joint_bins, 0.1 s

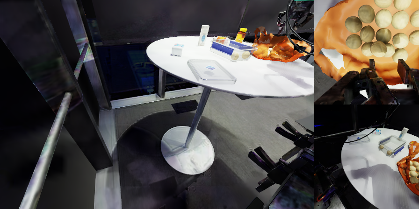R joints -23 39 -22 -79 11 119 20, 569 -486 122, 3 -12 -99, 90 44 -2, 40. Camera 300 522 226, 63 -44 -64, -54 -84 4

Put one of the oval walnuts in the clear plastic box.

128 130 128 125 128 134 127 166
